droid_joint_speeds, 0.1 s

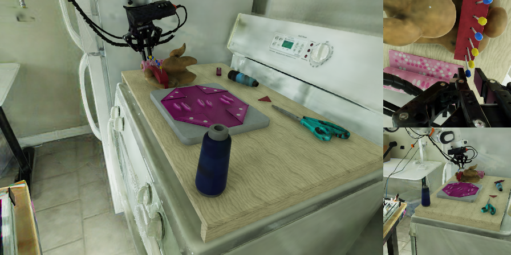R joints 1 12 32 -109 -9 134 -51, 564 352 145, 20 13 -97, -98 5 -20, 19. Camera 217 -372 348, 52 67 -53, 81 -59 5

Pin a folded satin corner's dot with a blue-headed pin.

[-0.01, -0.03, 0.00, -0.06, 0.01, 0.04, 0.00, 1.00]
